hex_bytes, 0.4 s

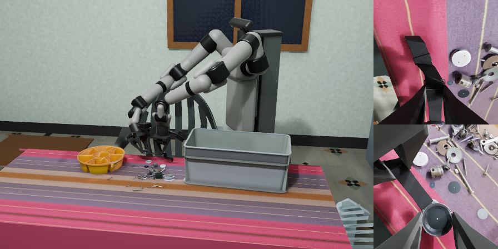R -196 769 1758, 40 77 -49, -77 -1 -64, 34. L -118 771 1740, -7 100 0, -20 -1 -98, 19. Camera 829, 0 34 94, 100 0 0

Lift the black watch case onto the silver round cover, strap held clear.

79681988E800800800BC182C81688E800800800EB7
